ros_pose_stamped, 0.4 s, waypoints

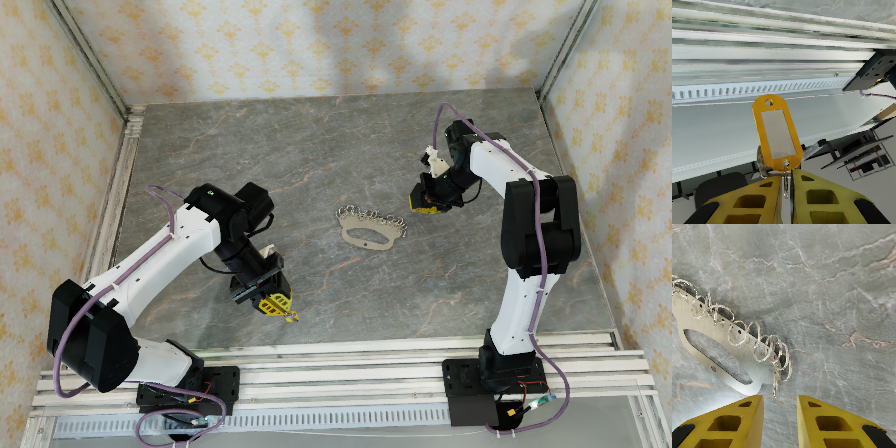R 363 -189 65, 2 49 -87, 6 -87 -48, 15. L 100 99 182, -48 -50 -72, 36 -86 35, 3. Camera -170 -3 975, 48 0 -88, -3 -100 -2
right_pose: {position: {x: 0.3634, y: -0.1889, z: 0.0648}, orientation: {x: -0.968, y: -0.027, z: -0.016, w: 0.250}}
right_gripper: {position: 0.0154}
left_pose: {position: {x: 0.1001, y: 0.0994, z: 0.1819}, orientation: {x: 0.920, y: 0.121, z: -0.291, w: 0.231}}
left_gripper: {position: 0.0032}

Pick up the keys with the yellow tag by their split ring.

right_pose: {position: {x: 0.3504, y: -0.1812, z: 0.0670}, orientation: {x: -0.963, y: -0.030, z: 0.016, w: 0.268}}
right_gripper: {position: 0.0146}
left_gripper: {position: 0.0000}
